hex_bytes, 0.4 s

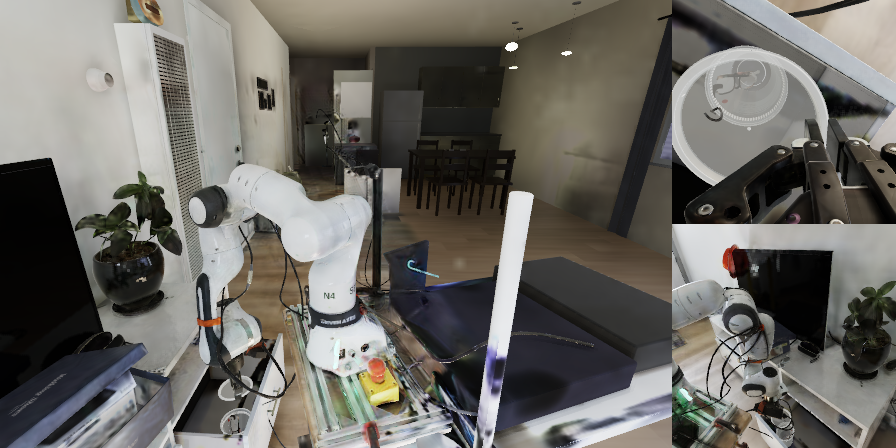R -331 908 864, 6 99 -8, 45 -10 -89, 11. Camera 1247, 0 33 95, 100 0 0

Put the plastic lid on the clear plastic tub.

7FE7D0A61800800800FF7
